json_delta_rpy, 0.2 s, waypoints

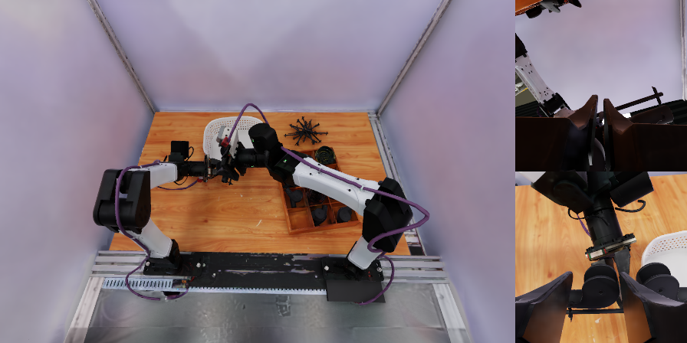R 272 133 246, 17 94 -31, 99 -15 7, 51. L 316 121 159, 17 -94 -29, 94 7 32, 3. Camera -110 -2 853, 51 3 -86, 2 -100 -2

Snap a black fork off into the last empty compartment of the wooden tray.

{"right": {"position": {"x": 5.7, "y": -2.9, "z": -11.3}, "rotation": {"roll": 0.4, "pitch": -1.0, "yaw": 1.6}, "grip": 0.56}, "left": {"grip": 0.00}}
